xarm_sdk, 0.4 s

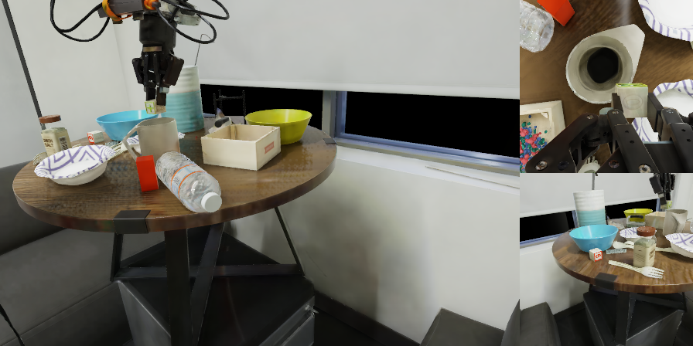R 518 5 141, -27 -3 -96, -8 100 -1, 29. Camera 93 -595 238, 74 56 -37, 59 -81 -5
arm.set_servo_cartesian([517.6, 4.9, 141.2, -179.3, -15.5, -175.8])
arm.set_gripper_position(277)

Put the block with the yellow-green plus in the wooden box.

arm.set_servo_cartesian([551.1, -46.4, 152.1, -179.8, -16.1, -173.4])
arm.set_gripper_position(2)
